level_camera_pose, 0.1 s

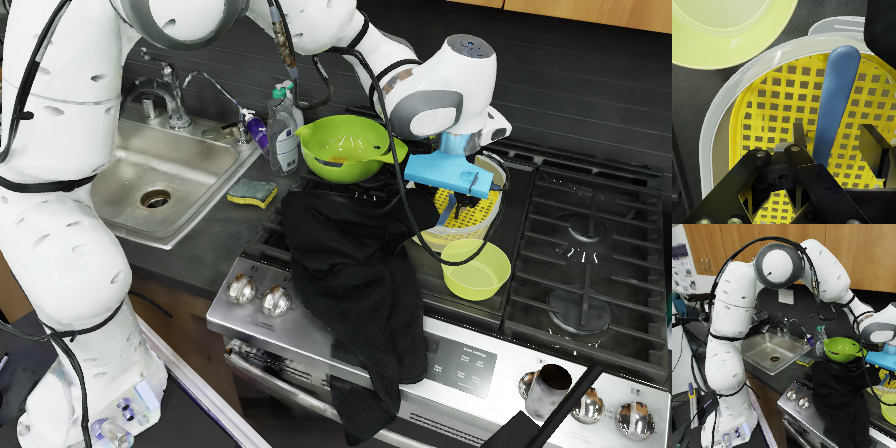R 207 662 782, 4 99 10, -92 0 40, 46. Camera 816, 0 67 75, 100 0 0
R552666446504599510408500540046

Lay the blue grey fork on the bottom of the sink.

R553668446503600508408499540046
